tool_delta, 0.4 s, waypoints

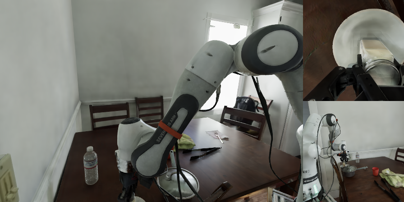R -71 520 475, -1 100 0, -27 0 -96, 44. Camera 590, 1 22 98, 100 -3 0

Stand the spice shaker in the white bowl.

R510498505501501500469
